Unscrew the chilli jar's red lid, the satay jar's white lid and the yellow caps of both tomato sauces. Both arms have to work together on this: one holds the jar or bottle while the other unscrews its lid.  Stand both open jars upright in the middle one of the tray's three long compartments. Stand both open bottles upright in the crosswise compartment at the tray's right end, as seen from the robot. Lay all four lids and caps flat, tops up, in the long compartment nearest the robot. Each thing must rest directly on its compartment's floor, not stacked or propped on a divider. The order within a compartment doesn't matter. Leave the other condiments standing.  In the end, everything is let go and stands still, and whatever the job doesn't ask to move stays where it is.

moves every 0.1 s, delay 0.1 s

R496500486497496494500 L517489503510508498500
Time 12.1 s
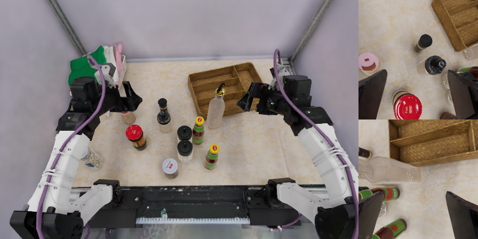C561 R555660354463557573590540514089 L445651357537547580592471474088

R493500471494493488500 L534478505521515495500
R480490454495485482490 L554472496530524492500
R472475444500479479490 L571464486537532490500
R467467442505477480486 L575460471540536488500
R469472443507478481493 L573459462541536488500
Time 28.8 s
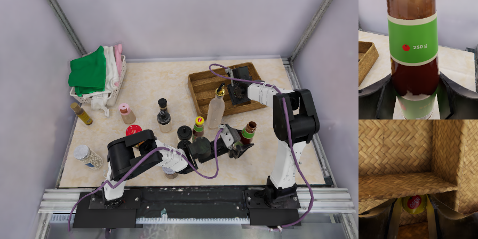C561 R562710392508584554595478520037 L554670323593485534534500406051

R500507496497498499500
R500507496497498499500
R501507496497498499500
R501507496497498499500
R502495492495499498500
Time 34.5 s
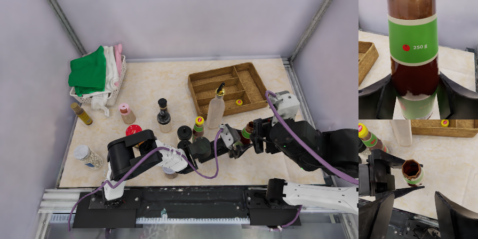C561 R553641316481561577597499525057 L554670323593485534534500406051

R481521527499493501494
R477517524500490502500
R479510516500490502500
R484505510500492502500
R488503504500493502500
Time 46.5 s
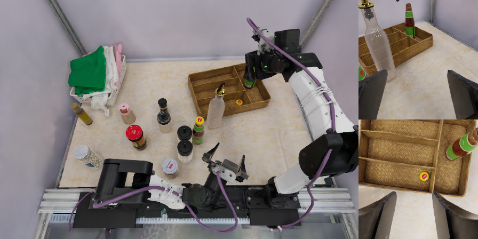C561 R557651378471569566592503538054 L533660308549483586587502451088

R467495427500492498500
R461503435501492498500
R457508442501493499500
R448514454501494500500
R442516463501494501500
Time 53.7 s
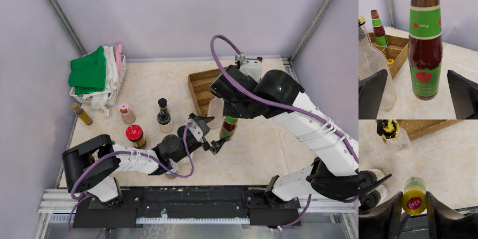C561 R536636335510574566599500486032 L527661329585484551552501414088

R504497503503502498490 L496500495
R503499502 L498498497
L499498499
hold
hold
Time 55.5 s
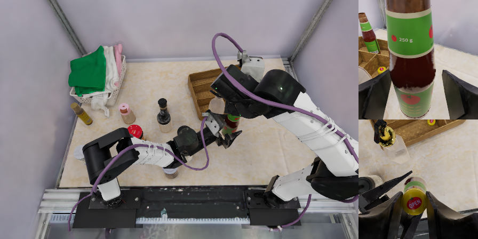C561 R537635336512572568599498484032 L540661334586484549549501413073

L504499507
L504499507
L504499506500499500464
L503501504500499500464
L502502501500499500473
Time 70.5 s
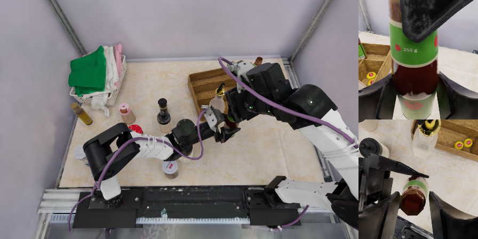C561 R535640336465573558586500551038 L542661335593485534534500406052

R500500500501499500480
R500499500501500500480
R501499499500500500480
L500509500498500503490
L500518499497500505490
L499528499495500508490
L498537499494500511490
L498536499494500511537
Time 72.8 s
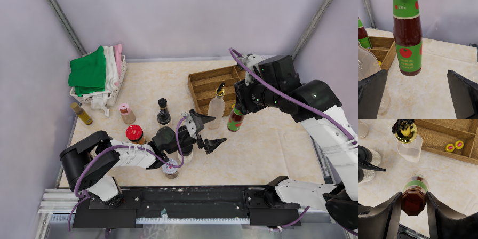C561 R544641345467572561589501546034 L526661329592483534535500406088

R532497573505486501490 L498503499
R532497569504487501490 L498503499
R534498566503489502490 L498503499
R536499563501492503490 L498504499
R537501561500494503490 L499505500498500502500
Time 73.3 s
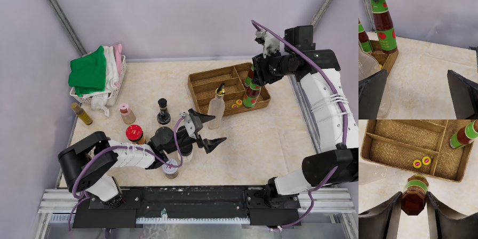C561 R563644374469573561589499546034 L526659329592481534535501406088

R535500558500495503490 L500508500498500503500
R532500554500496503490 L501507500
R522509536498496503490 L501505500
R513519521496497504490 L501502500
R500518501494496505490
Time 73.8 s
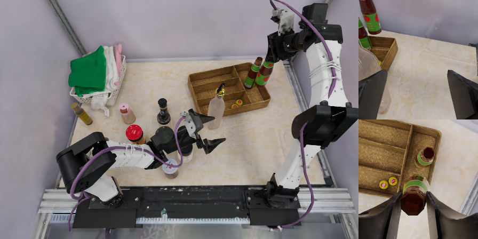C561 R582648401473572564590496543034 L526661329593485534535500406088

R492509494495496505490
R489502492497495505490
R489500492497495505490
R489500492498495505490
R489499492498495505490
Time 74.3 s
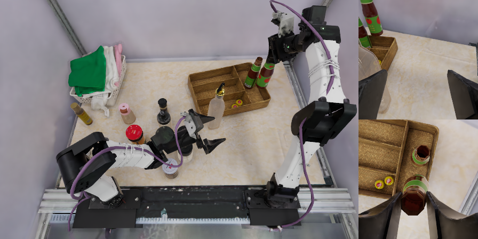C561 R583650402472573563590498543034 L526661329593485534535500406088

R490500493498496504490
R492499494498497503490
R495499495499498502490
R497498497
R499497500
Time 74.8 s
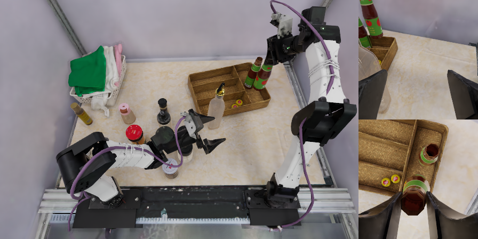C561 R581651400467573560589503546034 L526661329593485534535500406088

R500497500
R501497500
R501498500
R501498500
R501498500
R501498500
R501498500
R501498500
R500498500
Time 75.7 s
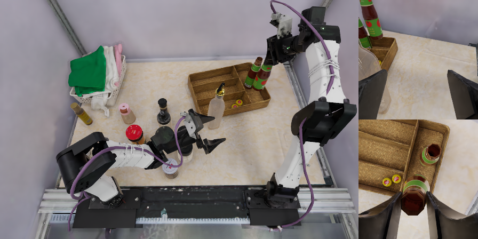C561 R580651400466573560589503546034 L526661329593485534535500406088

R501498500
R501498500
R504499504 L503491496496512498500
R507501508502500499490 L506481492493523496500
R507505512504501499490 L501464498492530495500
R507509516506501499490 L496454502493534495500
R505520516506500499490 L485456503494535500500
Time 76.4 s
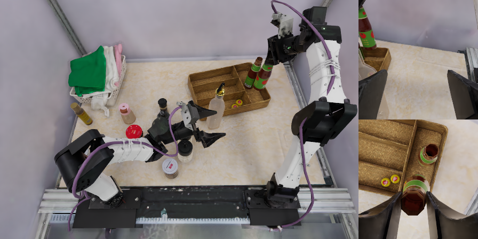C561 R581651401467572561589502546034 L526652332595478521521497402088

R503529511505500499490 L476460502494535504500
R502531506504500499490 L465468501495533509500
R502527504504500499490 L458473502496530513500
R502522503504500499490 L461481503497523513500
R502521501503500499490 L466486504497516512500
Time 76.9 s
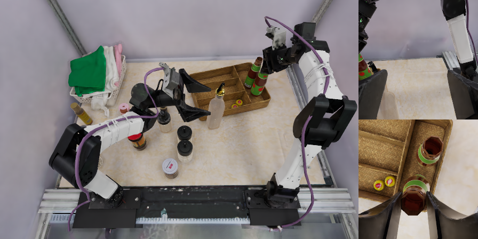C561 R582667401467573559589503546034 L512629341597477488489503401088

R501517498502500500490 L481496502496509509500
R501514497501500500490 L493502502495504506500
R501508499 L500506501494502504500
R501505501 L502507502493500503500
R501504500 L502506502493500503500
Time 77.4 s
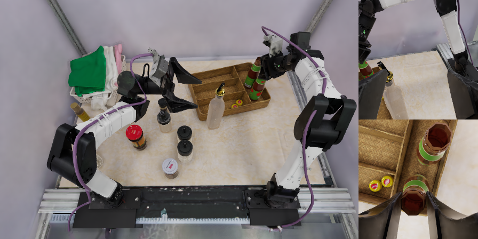C561 R582673400467573559589503546034 L506626342597481482483505402088

R501504500 L502506503493500503500
R501504500 L502506503493500503500
R501504500 L502506503493500503500
R501504500500500500517 L502506502494500503500
R501504499499500500517 L502504502495500502500
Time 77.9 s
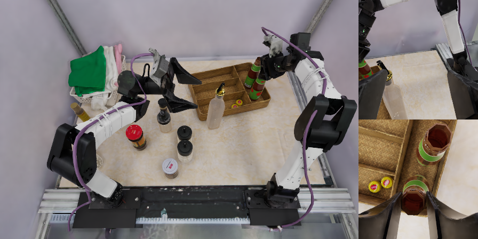C561 R582673401467572560589502546034 L507627342597482483483502402088

R501504499499500500516 L501503502496500501500
R501511494495501500500
R501519492492501500500
R501520491492501500500
R501520491492501500500
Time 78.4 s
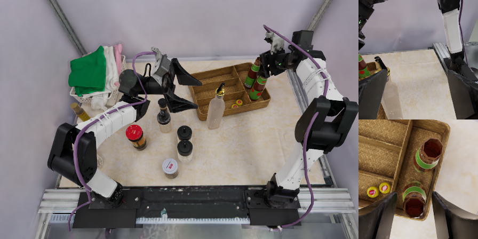C561 R582669403467568565588499547049 L507628343597483483482497402088

R503509484491501501500
R504496477490500501500
R509477471490503501500
R511457468492504500500
R494445466495507499500
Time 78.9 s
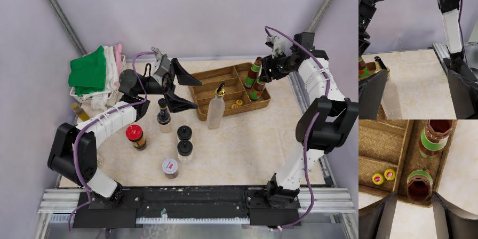C561 R583670396466575557589506545049 L507628343597483483482497402088

R475444461496510497500
R455452451496511496505
R441457447496511496505
R441467440496511496506
R450479434494514496500
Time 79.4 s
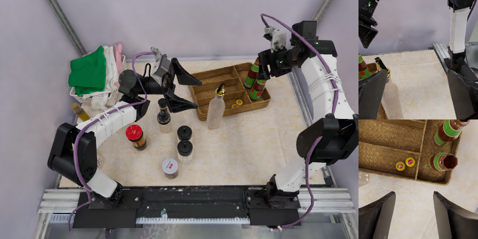C561 R571652381472578556592504540054 L507627342597483483482498402088

R462487429494516496505
R468488426496518496500
R477489423499520496507
R483489422501521496505
R490493423503523498507
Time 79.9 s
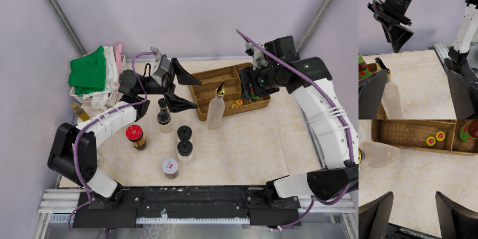C561 R551645350481581555595501531063 L507627343597482483482499402088

R495498426503525499500
R495503437504525500507
R494505447504526501505
R482506462505525501508
R470506473506524501505
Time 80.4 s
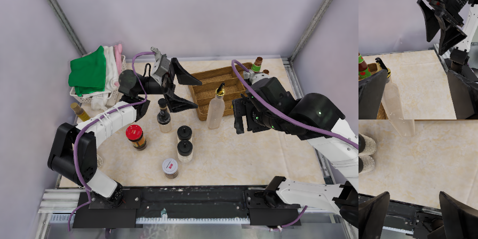C561 R543644324486579559598502520071 L507627343597482483483499402088

R451509481507521500506
R435508486509519501500
R424510488511516504506
R420513488513514507500
R424521487513512508505
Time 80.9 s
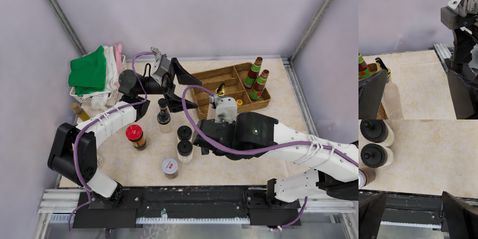C561 R519652311495579560599498510079 L507627343597482483483499402088

R425527486512511509500
R428536486511510509505
R430541486510509509500
R437546488509508507505
R443549489509507506500
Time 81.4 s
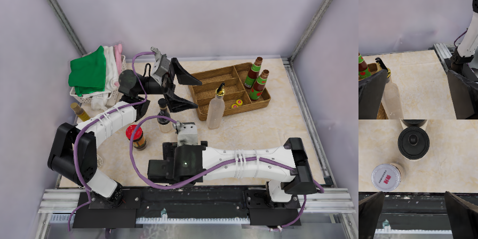C561 R491673301500577564600499502086 L507627343597482483483499402088

R460540493509504502500
R474530496509502500500
R485510500508500500500
R490496504508500502500
R492490505508500503500
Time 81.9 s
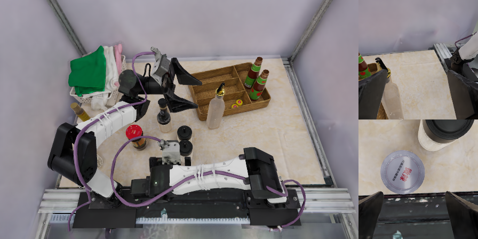C561 R483688297504576564600496499087 L507627343597482483483499402088

R493490505508500503500
R494490505508500502500
R494490505508500502500
R495491505508500501500
R499495504506500499500
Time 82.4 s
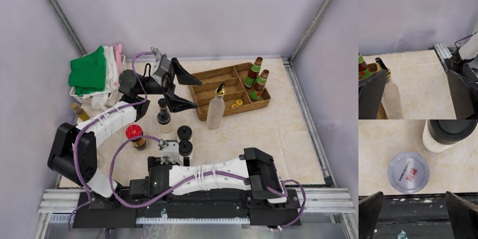C561 R480686298501574567600500499087 L507627343597482483483499402088

R503499504504500498500
R504501503502500497500
R503500502
R503501500
hold
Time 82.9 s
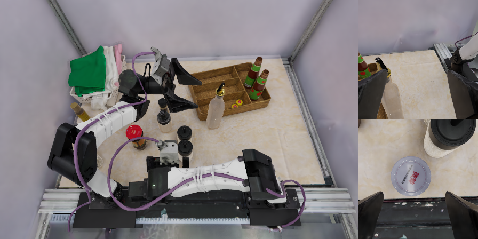C561 R481685299502571570600498499087 L507627343597482483483499402088

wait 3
R498509507
R496517515
R495524521499500500493
R496530526499500500493
R497525520499500499494
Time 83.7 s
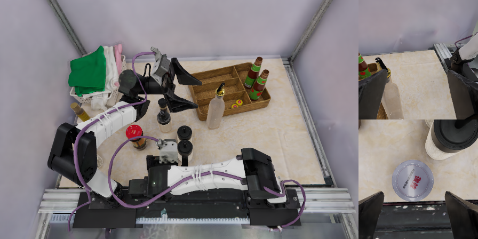C561 R480688301502571570600499498084 L507627343597482483483498402088

R496517512
R496509504
R498506502
R500506501
R500506501
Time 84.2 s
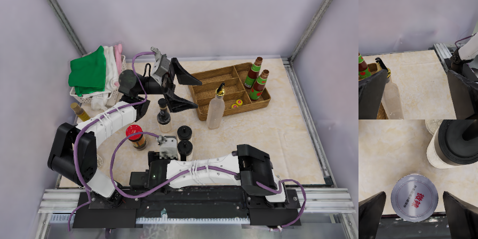C561 R479692306503571570600499497081 L507627343597482483483498402088

R501506501
R502504501
R501503500
hold
R500500500500500501465
